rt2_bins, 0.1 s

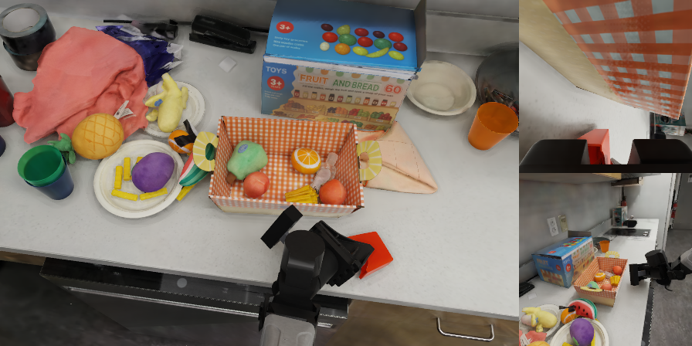R 448 -155 35, 76 -53 -38, 20 -38 90, 9. Camera 156 -1 769, 50 6 -86, 13 -99 0

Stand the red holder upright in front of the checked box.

0 128 128 127 128 128 128 255
